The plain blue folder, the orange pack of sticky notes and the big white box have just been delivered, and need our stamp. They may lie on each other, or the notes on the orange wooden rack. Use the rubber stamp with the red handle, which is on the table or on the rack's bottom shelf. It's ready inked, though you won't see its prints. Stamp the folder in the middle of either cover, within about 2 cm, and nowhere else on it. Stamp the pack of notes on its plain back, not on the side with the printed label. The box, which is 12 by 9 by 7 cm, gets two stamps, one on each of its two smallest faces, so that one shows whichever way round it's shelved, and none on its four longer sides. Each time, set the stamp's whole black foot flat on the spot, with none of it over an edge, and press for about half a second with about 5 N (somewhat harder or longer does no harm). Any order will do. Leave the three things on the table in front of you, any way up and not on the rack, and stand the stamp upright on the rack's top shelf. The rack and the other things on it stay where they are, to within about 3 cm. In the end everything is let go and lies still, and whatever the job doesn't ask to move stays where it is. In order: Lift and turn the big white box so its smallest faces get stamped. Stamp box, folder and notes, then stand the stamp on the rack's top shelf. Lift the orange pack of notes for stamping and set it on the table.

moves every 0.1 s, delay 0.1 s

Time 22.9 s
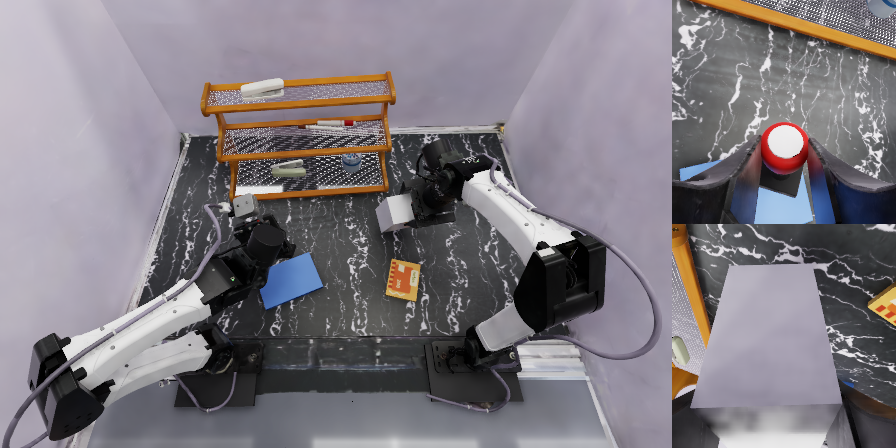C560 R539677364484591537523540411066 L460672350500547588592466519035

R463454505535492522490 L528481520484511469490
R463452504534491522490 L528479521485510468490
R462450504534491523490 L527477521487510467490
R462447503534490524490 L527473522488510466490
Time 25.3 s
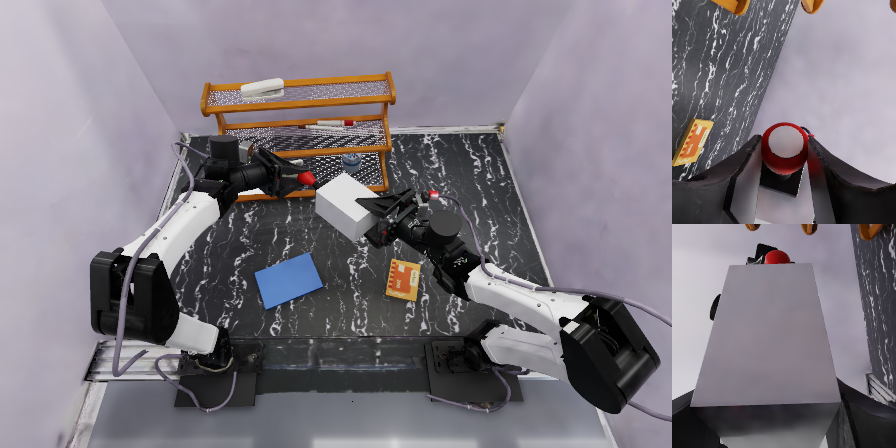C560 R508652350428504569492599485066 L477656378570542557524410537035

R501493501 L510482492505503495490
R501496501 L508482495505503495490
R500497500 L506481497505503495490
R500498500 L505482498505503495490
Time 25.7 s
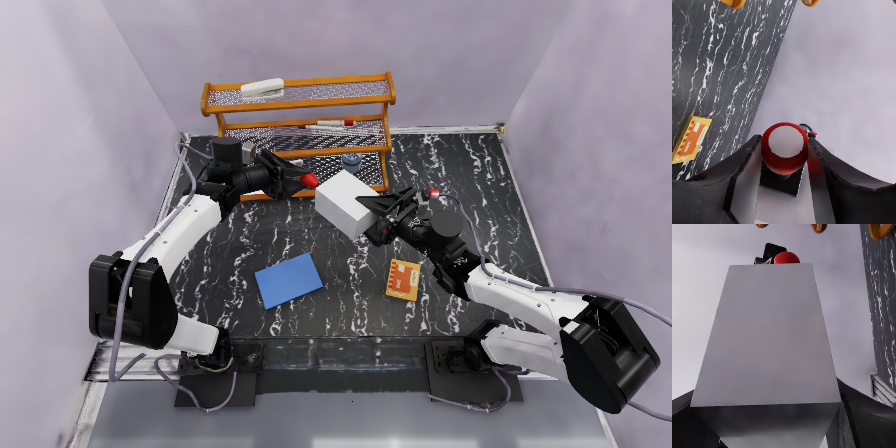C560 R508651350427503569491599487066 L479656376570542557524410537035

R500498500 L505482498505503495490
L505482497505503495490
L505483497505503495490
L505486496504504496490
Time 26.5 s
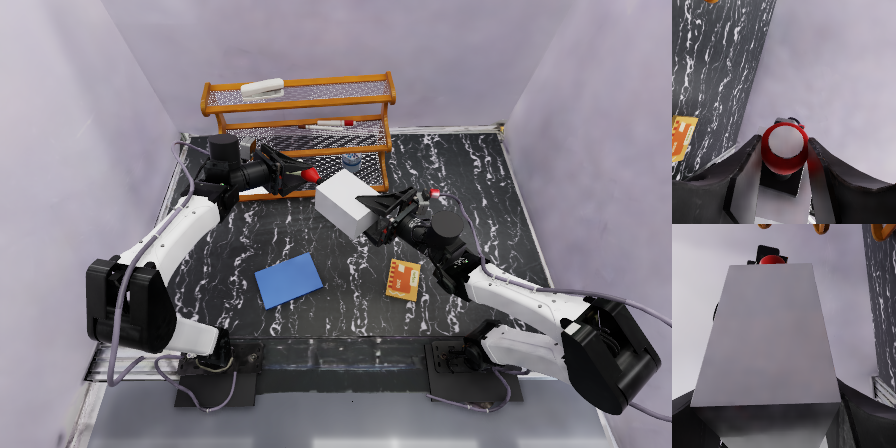C560 R508651350428502569491599488066 L480650376574535558520407532035

L499503500
L499503501
L499503501
L499503501
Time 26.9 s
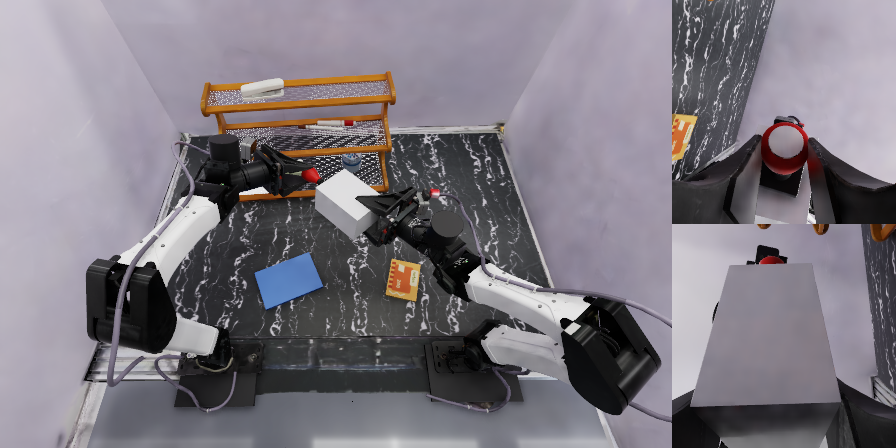C560 R508651350428502569491599488066 L480650376574535557520407532035

L499503501
L499503501
L499503501
L499503500
L499503500
L499503501
L499503501
L499502501
L499502501
L499502501
R501500502 L506502494498504500490
R501500503499501500490 L512502488498508499490
R501499503 L512501488498508498490
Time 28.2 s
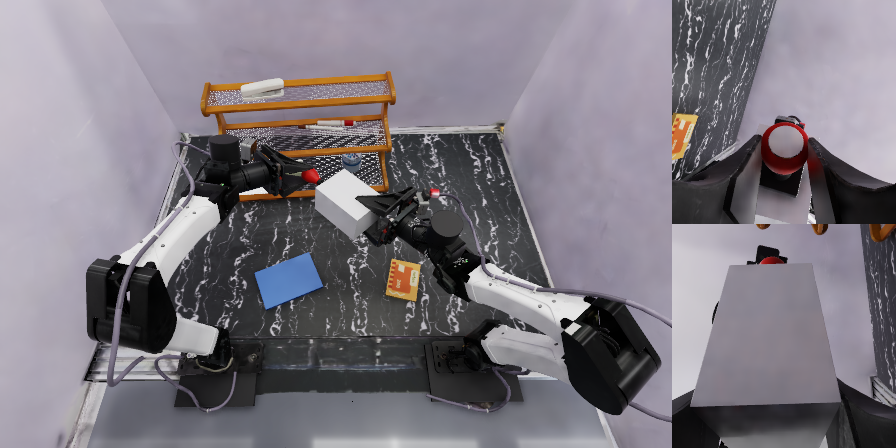C560 R508651350428503569491599487066 L480651375574536557520408533035

R501499504 L515500484498511497490
R502498505500502501490 L517498480497512497490
R502498506 L519498477497514496490
R502498506500503501490 L519497476497514496490
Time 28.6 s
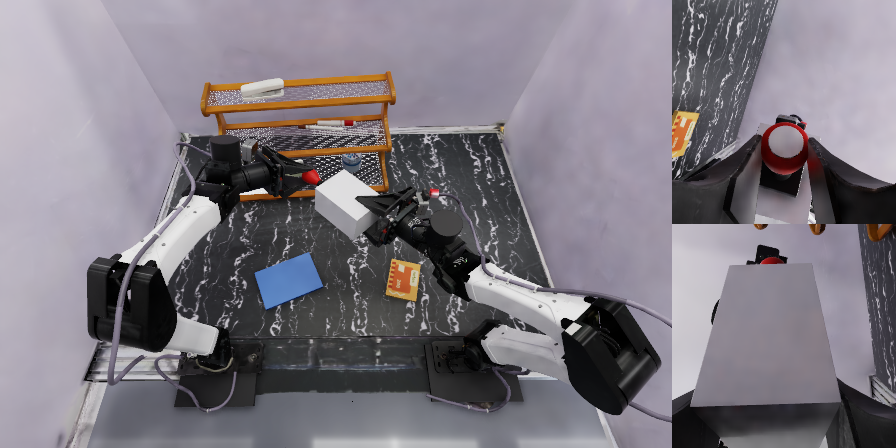C560 R508651350428503569492599487066 L480652375574537556520408534035

R502498507500503501490 L520497474497515496490
R503498507500504501490 L522496472496516495490
R503498508500504501490 L523496469496518495490
R503498509500504501490 L525496467495519494490
R503498509500504501490 L525496466495519494490
R503498509500504501490 L525496466495519494490
R503498509500504501490 L525495466496519494490
R503498509500504501490 L525495466496519494490
R503498509500504501490 L525495466496519494490
R503498509500504501490 L525496466496519494490
R503498509500504501490 L525496466496519494490
R503498509500504501490 L525495466496519494490
R503498509500504501490 L525495466496519494490
R503498509500504501490 L525496466496519494490
R503498509500504501490 L525495466496519494490
R503498509500504501490 L525496466496519494490
R503498509500504501490 L525496466496519494490
R502498507500503501490 L518496476497514496490
R502498504500502501490 L512497485499509498490
R501498502500501501490 L506498495501505499490
R500498500501499501490 L500498504502500501490
L500498503
R500498500 L501498502
R501498500 L501497502
R501498500 L502497501
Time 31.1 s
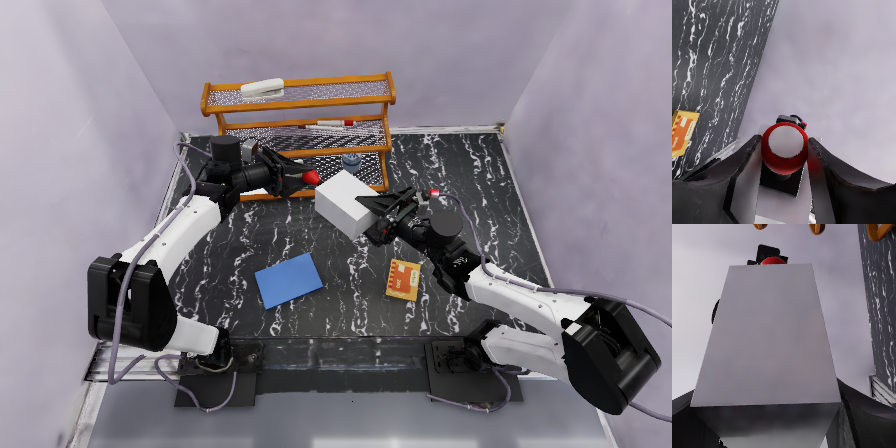C560 R508651350428504569492599487066 L480652375574537556520408534035

R500502500498500497490 L492497511
R499505498496500493490 L482497520
R498511497492499486490 L474497525506504502490
R500517497489499480490 L470493525511506504490
R499526495486498475490 L482490507518512506490
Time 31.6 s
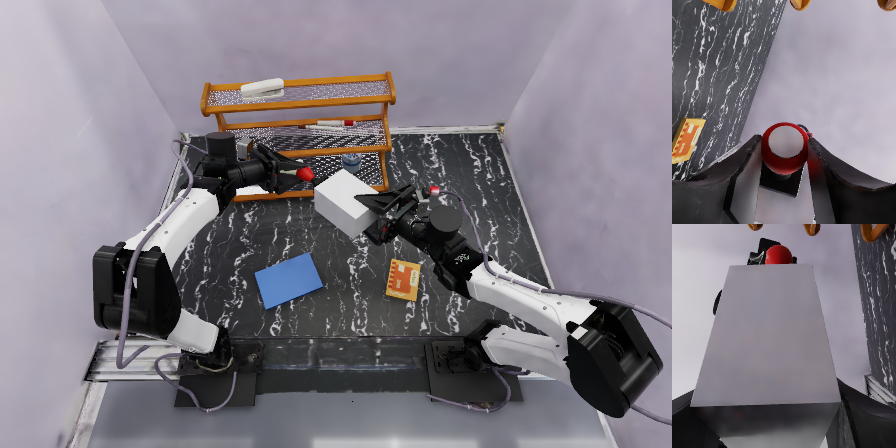C560 R508649351428509569498599485066 L473655382573539557521409535035

R500535493484498472490 L495489492523516509490
R500543491482497470490 L504490481525518510490
R502546490482497469490 L506491477527519511490
R503548492481496468490 L505492474528518511490
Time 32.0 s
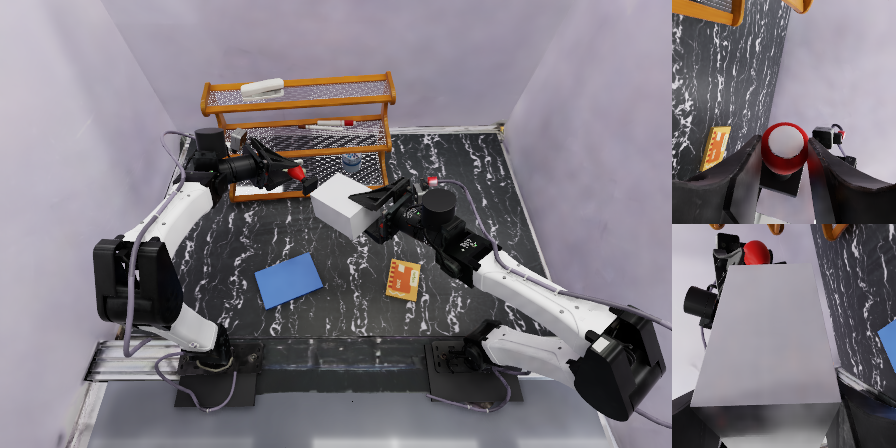C560 R506651350430530565519595476066 L471655382576536554533407516035

R505550491481496467490 L506492472529518510490
R506550490481495467490 L506493472530518510490
R508548488482494467490 L507492474531518510490
R509546487482493467490 L507492475532518510490
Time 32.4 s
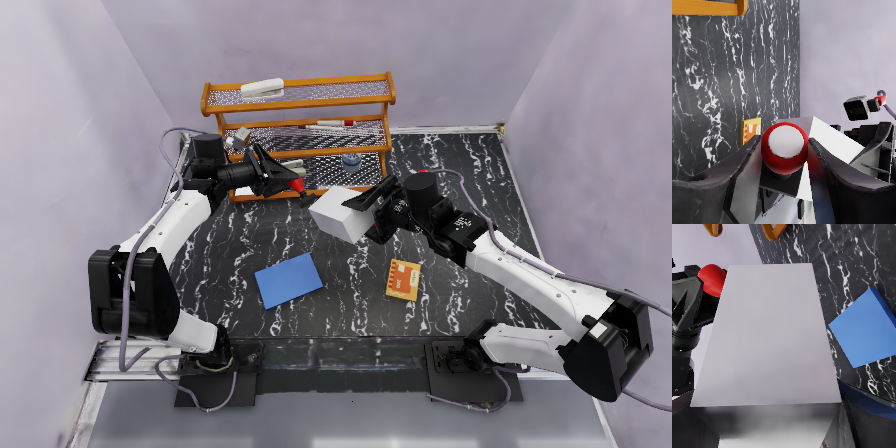C560 R505658350437554556543584466066 L472657375580533550543410492035

R510544486482493468490 L507492475532518510490
R511542485482492468490 L507492476532517509490
R512542483482491468490 L507493476532517509490
R513541482482490468490 L507493476532517508490
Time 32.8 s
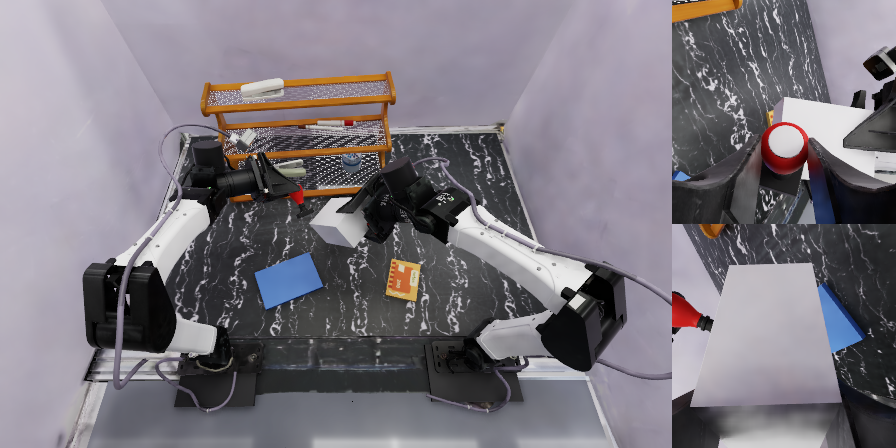C560 R504664350449574544564567461066 L473657368584530546548419465035

R515540481482490468490 L507493476533517508490
R516538479482489468490 L507493476533516508490
R518536479481489469490 L507494476533516508490
R519535478481488469490 L506494477533516508490
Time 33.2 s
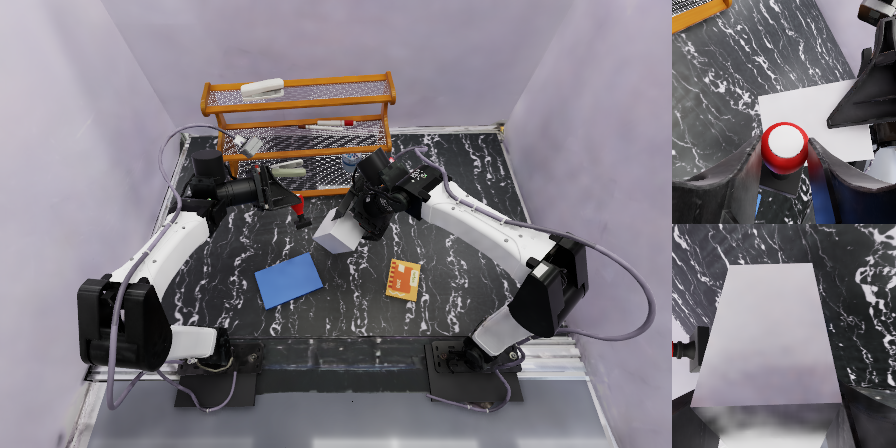C560 R503670349463588531580547463066 L474658362587526542548435441035

R521534477480488469490 L506494478533516507490
R522534476480487468490 L506495478533515507490
R522532474479487468490 L506496477532515506490
R524535474481488471490 L506496477532515506490
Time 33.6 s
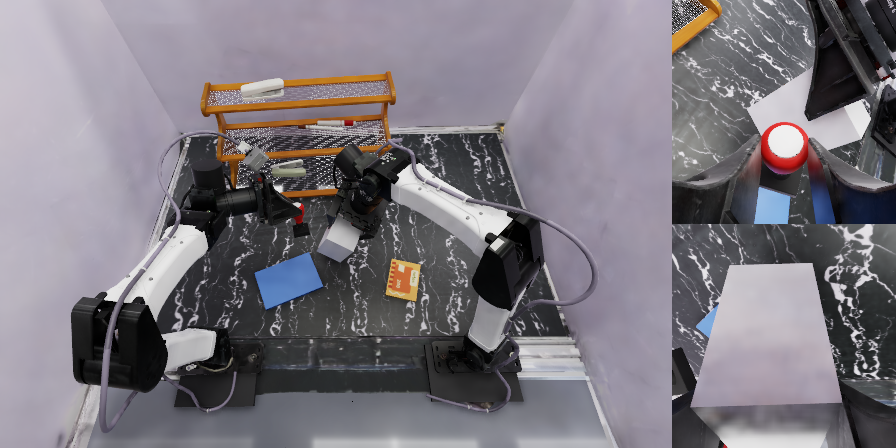C560 R501676349479596517591525468066 L475659356590523537544456422035

R525536474482490475490 L506495479531514505490
R527532475485493479490 L505495484526512504490
R525526479488495483490 L505495486522510503490
R521522482491497487490 L504494489519509502490
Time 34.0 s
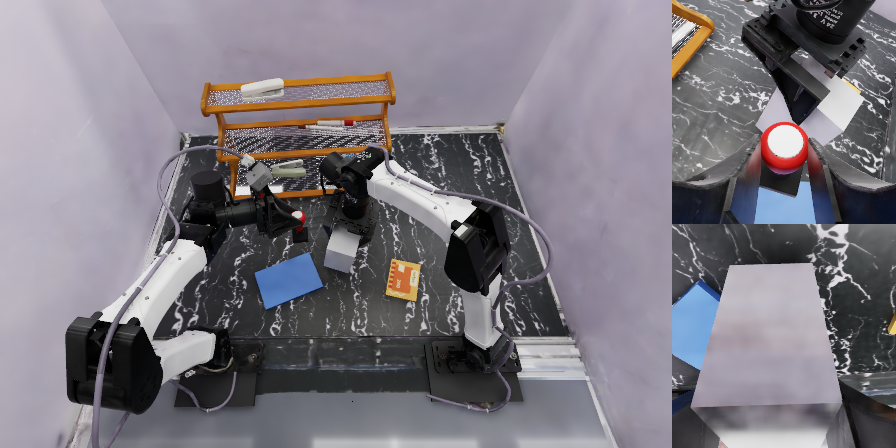C560 R503684347491599506596510474066 L476659351592520533537477410035

R520520483493498489490 L504496489516508502490
R519521483493499489490 L504495490515507501490
R519522482493499489490 L504495491513506501490
R519521482493499489490 L504495492510505500490
